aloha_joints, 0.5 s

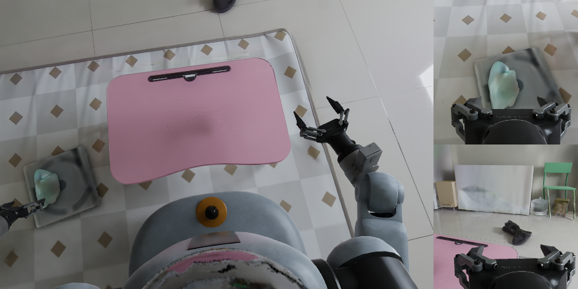R joints -100 74 57 119 18 -12 -32, 423 -318 194, 93 27 -25, 29 -96 3, 102. L joints 96 -28 -30 -74 -54 19 17, 333 599 -84, 50 -2 -86, -4 -100 0, 102. Camera 83 -4 1015, 30 -5 -95, -15 -99 0
[1.679, -0.484, -0.528, -1.291, -0.946, 0.334, 0.296, 1.00, -1.752, 1.290, 0.998, 2.073, 0.319, -0.210, -0.557, 1.00]

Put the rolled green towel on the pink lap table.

[1.565, -0.515, -0.450, -1.218, -0.908, 0.362, 0.306, 1.00, -1.752, 1.290, 0.998, 2.073, 0.319, -0.210, -0.557, 1.00]
